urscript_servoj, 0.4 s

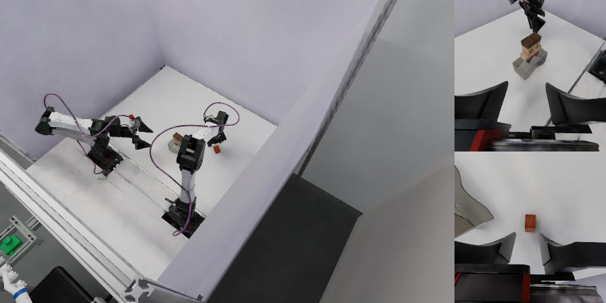R joints 14 113 85 -44 -19 -46, 399 -172 72, 19 39 -90, 89 -45 0, 55. L joints -55 36 14 6 -7 -2, 180 89 156, 65 -71 -26, -73 -68 1, 90. Camera -210 -711 1301, 42 31 -85, 59 -81 0
servoj([0.2448, 1.9807, 1.4793, -0.7645, -0.3392, -0.8013]) # right
rq_move(101) # right
servoj([-0.9573, 0.6296, 0.2505, 0.1113, -0.1219, -0.0422]) # left
rq_move(2) # left

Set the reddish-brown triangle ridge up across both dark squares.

servoj([0.2249, 1.9875, 1.4457, -0.6876, -0.3770, -0.7780]) # right
rq_move(102) # right
rq_move(0) # left
